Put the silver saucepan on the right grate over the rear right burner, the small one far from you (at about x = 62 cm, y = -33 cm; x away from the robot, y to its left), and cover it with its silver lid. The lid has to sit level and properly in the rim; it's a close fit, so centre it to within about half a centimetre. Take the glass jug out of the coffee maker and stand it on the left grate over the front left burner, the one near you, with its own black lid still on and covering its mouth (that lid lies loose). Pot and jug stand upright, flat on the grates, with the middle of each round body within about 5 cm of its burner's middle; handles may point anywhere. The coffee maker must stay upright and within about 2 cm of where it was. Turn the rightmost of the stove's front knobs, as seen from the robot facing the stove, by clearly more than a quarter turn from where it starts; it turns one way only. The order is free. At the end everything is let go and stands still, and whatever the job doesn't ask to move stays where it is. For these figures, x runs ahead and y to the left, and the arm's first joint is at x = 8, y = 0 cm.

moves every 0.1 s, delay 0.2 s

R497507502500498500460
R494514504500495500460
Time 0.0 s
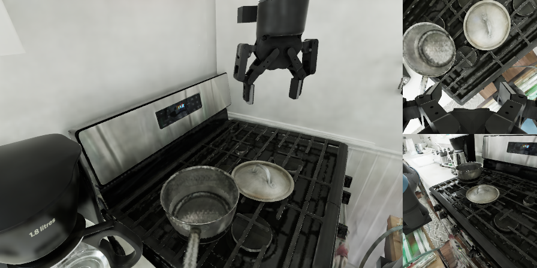C529 R527532339500600497598501519085

R487529508500490500460
R483539511501487500476
R478553515501482500492
R475560517501480500500
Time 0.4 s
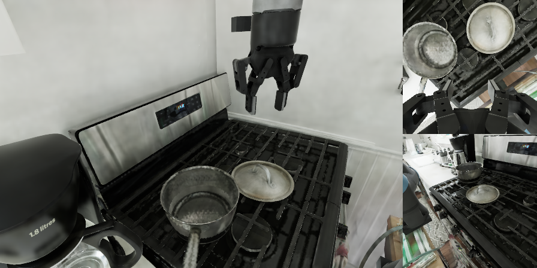C529 R524538341499600498597501526048

R473565518500478499500
R473565518500479499500
R476558515500482499500
R479551513500486500500
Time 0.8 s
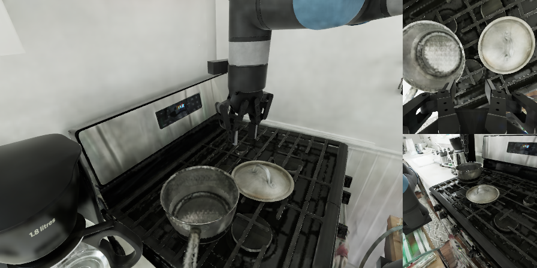C529 R513561348500600500586500552044

R486536508500493500500
R490526506500497499500
R496513501
R498507500
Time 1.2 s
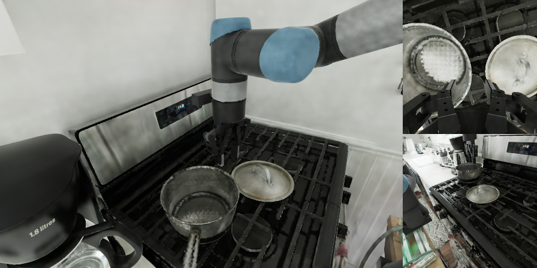C529 R508574353499600500579500561044

R501502498
R501502499
R501502498
R501502499
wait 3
R501509499
R500518500
R500532500
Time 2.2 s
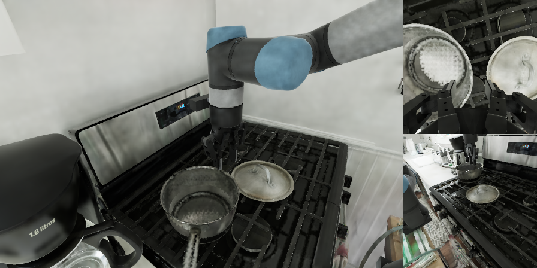C529 R507577353500600500579500562044

R500538500
R501536499
R500528500
R500515500
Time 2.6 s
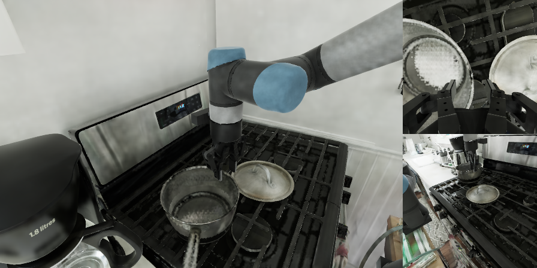C529 R507589353500600500579500562044

R500507500
hold
hold
hold
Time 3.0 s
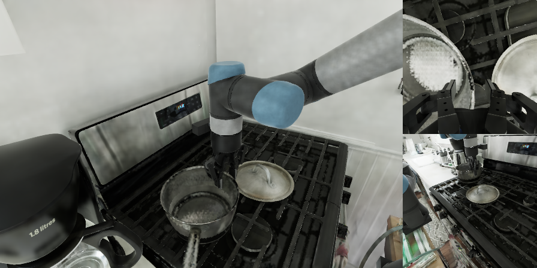C529 R507593353500600500579500562044

R500500500500500500460
R500500500500500500460
R500500500500500500460
R500500500500500500472
R500500500500500500488
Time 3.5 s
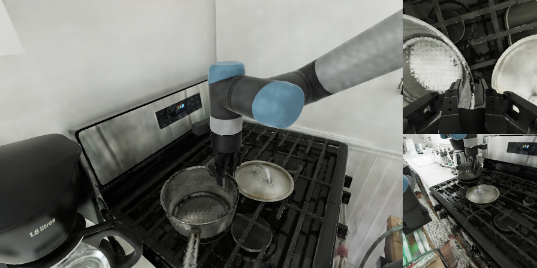C529 R507593353500600500579500562020

R500500500500500500494
R500500500500500500494
R500500500500500500494
hold
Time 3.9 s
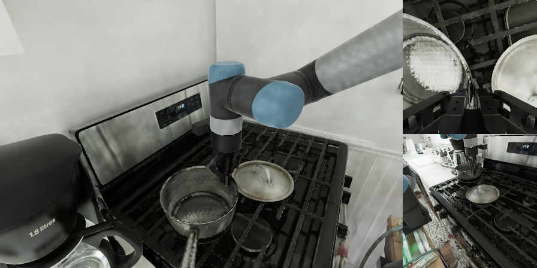C529 R507593353500600500579500562006

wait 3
R500491500
R500482500
R501466503
R502457505
R506451512
R509453517
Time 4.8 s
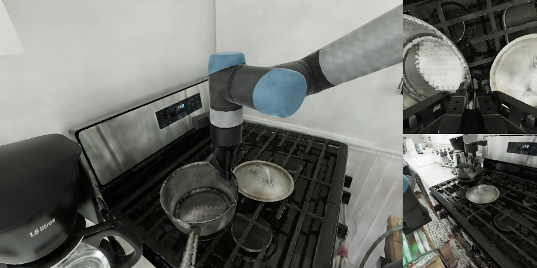C529 R508584353501600499579500562005

R509463518
R506472515
R503485508
R501491505
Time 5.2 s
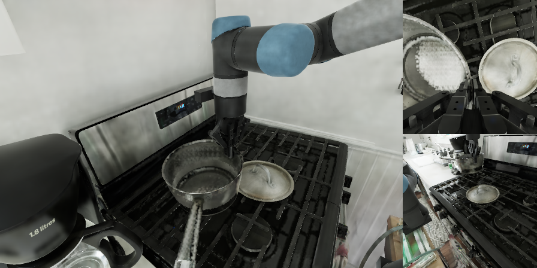C529 R510572357501600499579500562005

R500496502
R499496502
R499496501
R499496501
R500498501
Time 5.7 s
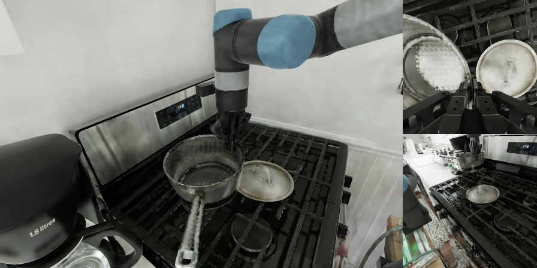C529 R511569359501600500579500562005

hold
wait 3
R505499509500502501495
R510499518500504501495
R521500536500508502495
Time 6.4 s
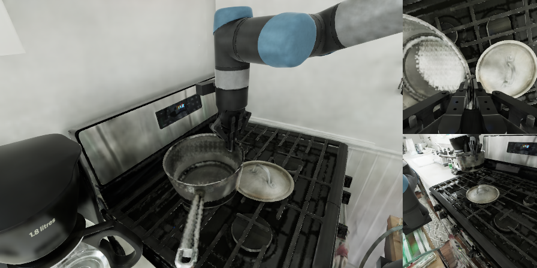C529 R511569359500600500579500562005

R527500548499510502495
R536501561499513502495
R538500565499514502495
R540501567499515502495
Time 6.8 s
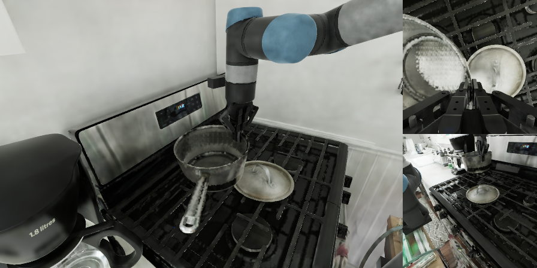C529 R520568375498600499585502552005

R539501568499515502495
R540502568499515502495
R540502567499515502495
R540502567499515502495
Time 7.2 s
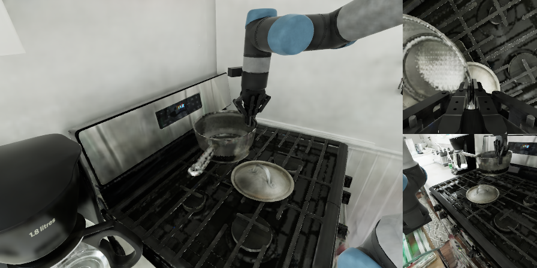C529 R533568396496600499593504537005

R539502567498515502495
R537509563498514502495
R535516559499513502495
R526533543499509502495
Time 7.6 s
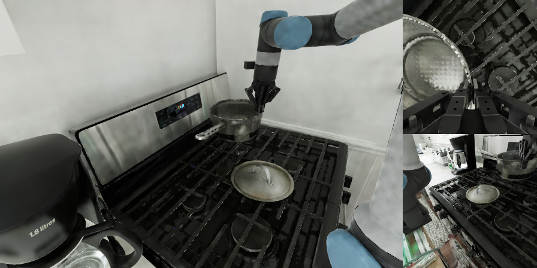C529 R547569420493600499598507519005

R519544531499505501495
R510549516
R507547510
R503535503
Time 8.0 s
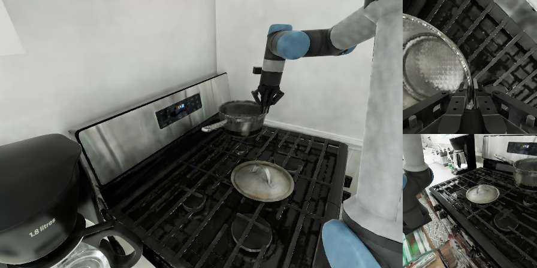C529 R556579435491600499599509509005

R501526501
R500515499
R500512499
R500507498
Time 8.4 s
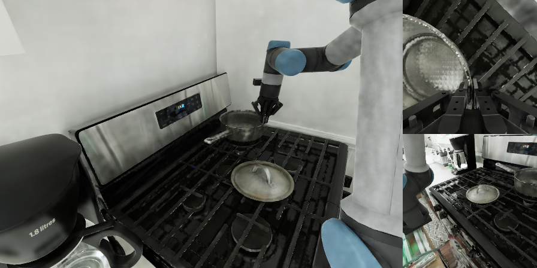C529 R557590437491600499599509509005

R500505499
R500504498
R500503499
R500503499
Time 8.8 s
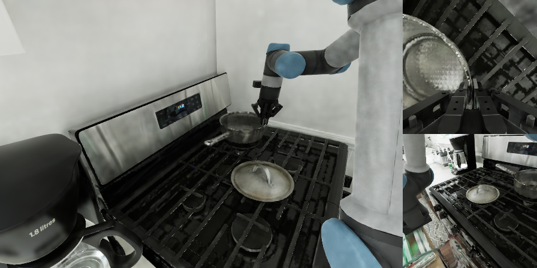C529 R557592437491600499599509509005

R500503499
R500502499
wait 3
R500501500500500500537
R500500500500500500537
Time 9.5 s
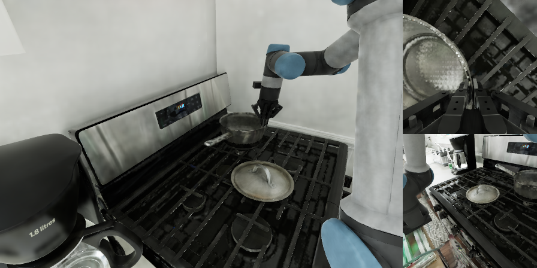C529 R557592437491600499599509509005

R500500500500500500537
R500500499500500500524
R500492499500500500511
R500483499
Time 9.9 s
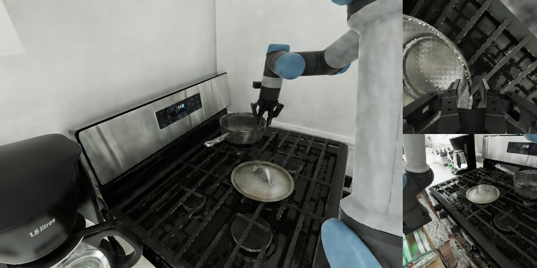C529 R557592437491600499599509509036

R500463498
R499450497
R492457473501493499500
R485475449501488498500
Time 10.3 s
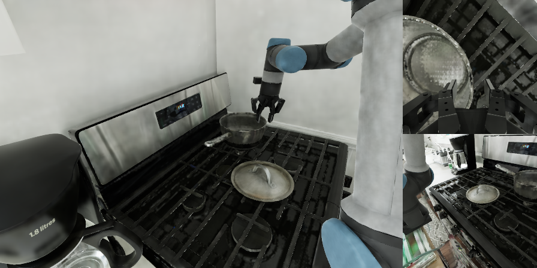C529 R557585437491600499599509509042

R479492428502482497500
R478497427502483497500
R478501426502482497500
R478502426501482497500
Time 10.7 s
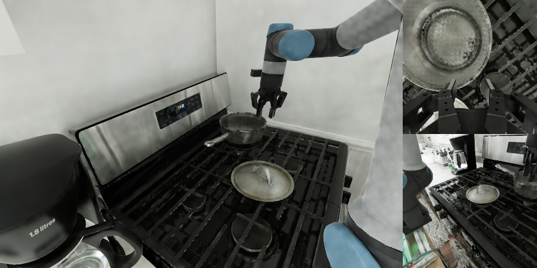C529 R552577419493600499597507524042

R479501425501481497500
R478502425501482496500
R481505434502485497500
R483510442502488498500
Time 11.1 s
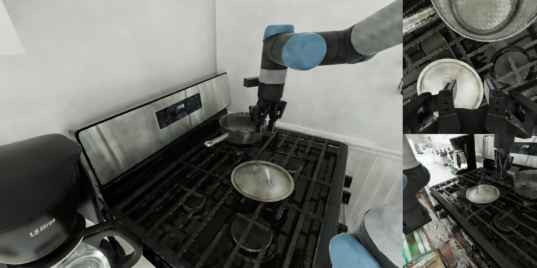C529 R543578389498600499588503547042

R489514461501493499500
R493515474500497499500
R497510490
R499504495
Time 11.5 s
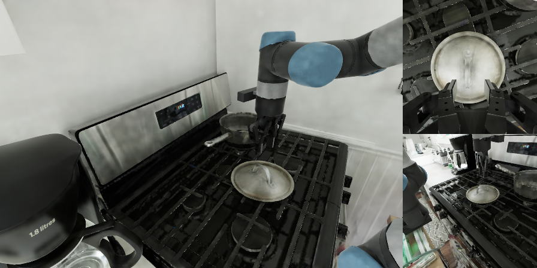C529 R538582373500600500583500556042

hold
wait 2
R500510500
R500520500500501500500
R501534500500502500500
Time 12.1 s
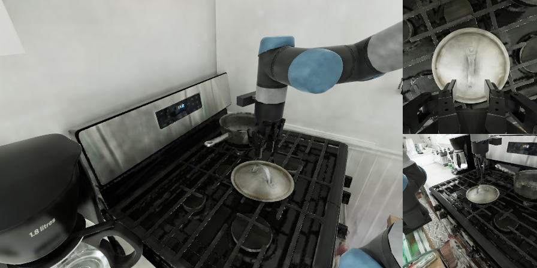C529 R538583372500600500583500556042

R501540500
R501538499500502500500
R501531500
R501517500
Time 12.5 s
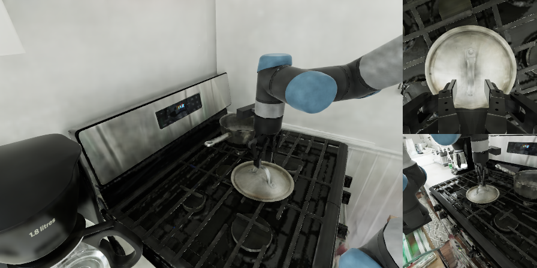C529 R538594372500600500584500555042

R500508500
hold
hold
hold
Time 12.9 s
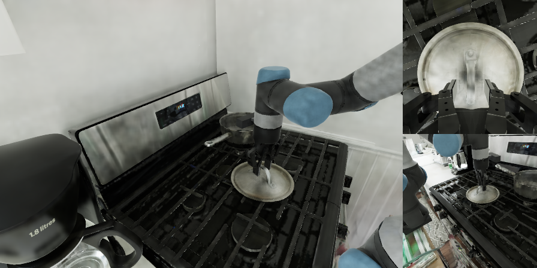C529 R538600372500600500584500554042

hold
R501501500500501500460
R501501500500501500460
R500500500500501500460
R500500500500500500475
R500500500500500500489
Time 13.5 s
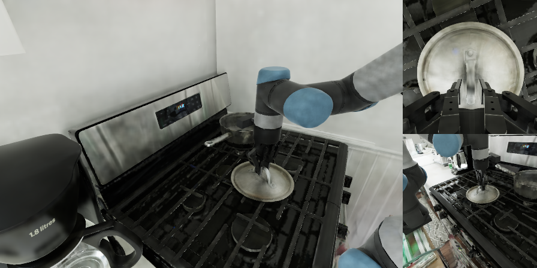C529 R538600372500600500585500553018

R500500500500500500489
R500500500500500500489
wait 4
R500490500
R500480500
R500459500
R500445501
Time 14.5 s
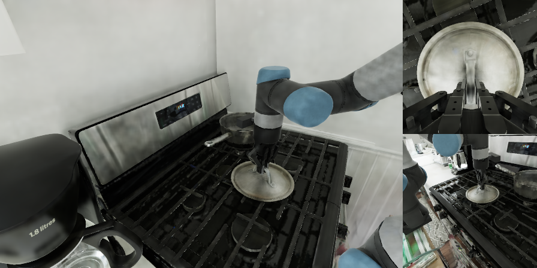C529 R538599371500600500585500553011

R500430505
R500426508
R500444533
R500465555
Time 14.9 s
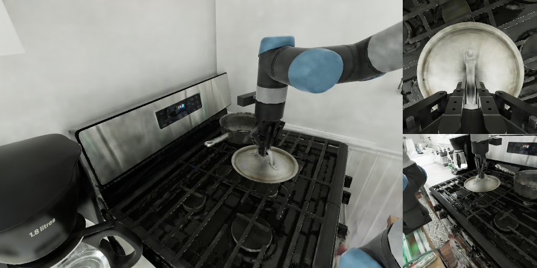C529 R538580372500600499585500553011

R500489574
R500495575
R500501577
R500500578
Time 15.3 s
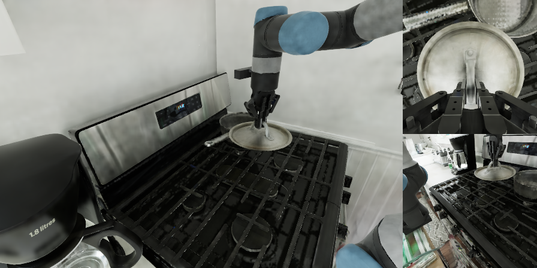C529 R538568394500600500585500553011

R500501572
R500500567
R500501549
R501500536
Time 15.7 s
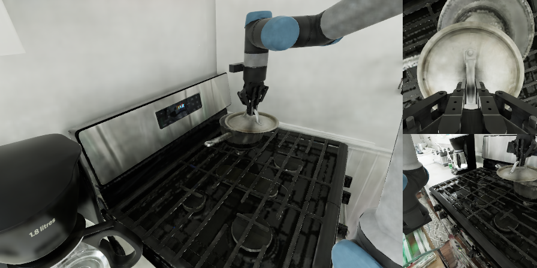C529 R538568417500600500585500553011

R501500516
R501499507
hold
hold
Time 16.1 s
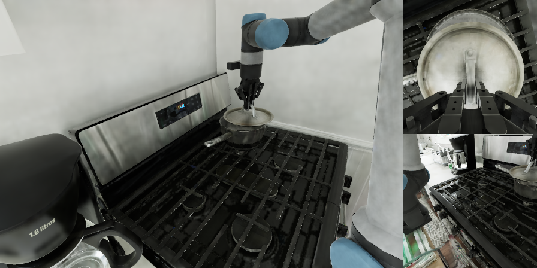C529 R538569429500600500585500553011

R497501506
R493503512
R489508517
R488511518
R491514512
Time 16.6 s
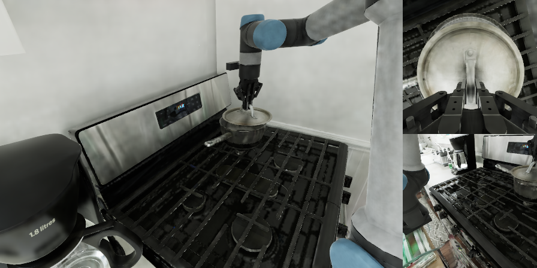C529 R537570432500600500585500553011

R495514506
R498512500
R499510500
R499508500
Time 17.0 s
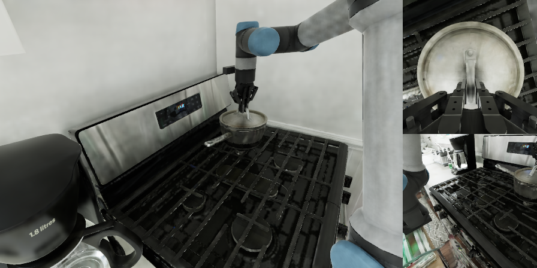C529 R534575435500600500585500553011

R499506500
R499504500
R499502500
hold
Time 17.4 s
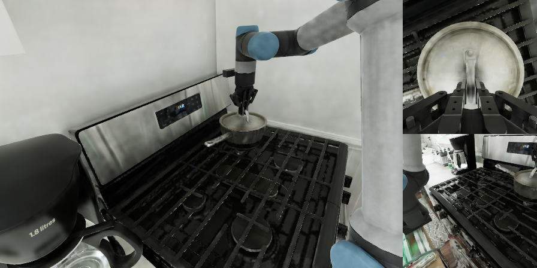C529 R534577435500600500585500553011

hold
hold
R499500500500500500539
R499500500500500500539
R500500500500500500539
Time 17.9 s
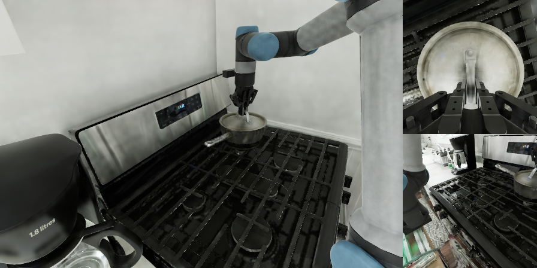C529 R534577435500600500585500553011

R500500500500500500527
R500491500500500500514
R500481500
R494467488501497502500
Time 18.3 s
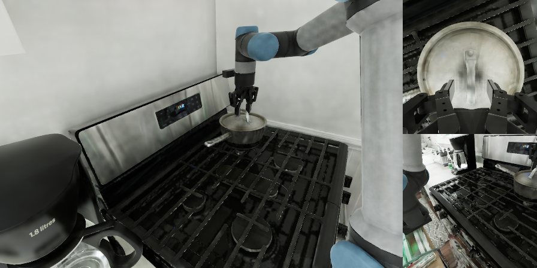C529 R534577435500600500585500553049

R488459476502494504500
R476469453504489508500
R469483439505485511500
R463495427506482513500
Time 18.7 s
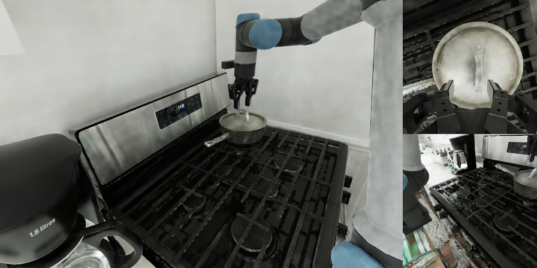C529 R531567430497600501582502557050

R463494428506482513500
R463496428506482513500
R464496428506482513500
R464496427506482513500
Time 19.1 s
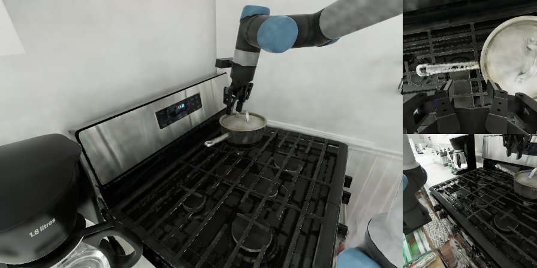C529 R519564406481598505568509573050

R463495427506483513500
R463496427506483513500
R463496427506482513500
R464496427506482513500
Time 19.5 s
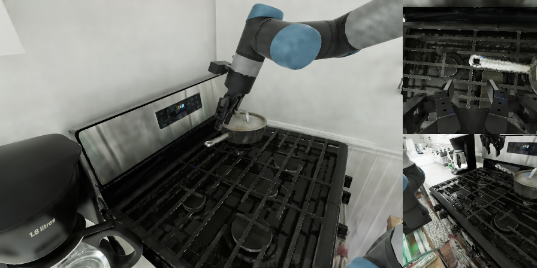C529 R506564380464593506548513587050

R464496427506482513500
R464496427506483513500
R464497427506482513500
R464497427506482513500
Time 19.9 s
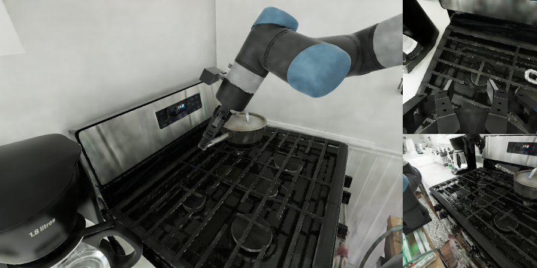C529 R491563351447585502523512597050

R464497427506482513500
R464497427506483513500
R464497427506483513500
R463500438505486510500
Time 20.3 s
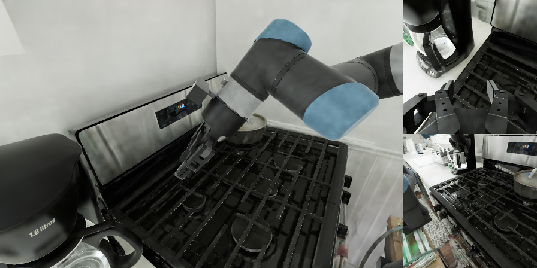C529 R478562325434575495500506600050

R461503450504488508500
R467507472502494504500
R473507486501497502500
R486504498
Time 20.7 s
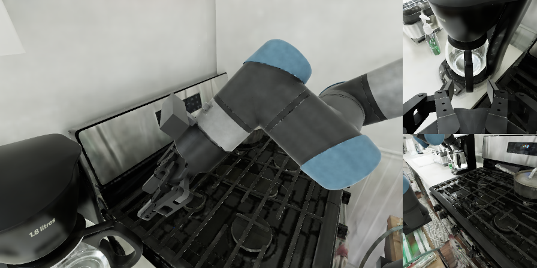C529 R466562307428569489485500599050

R493501499
hold
hold
hold
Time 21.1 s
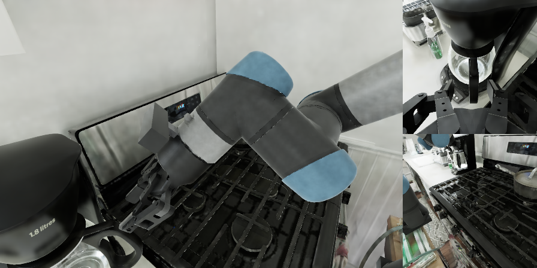C529 R461564305428568488484500599050

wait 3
R495505502
R489511503500498500500
R480520502
R476525501500497500500
R474526498
R476525497
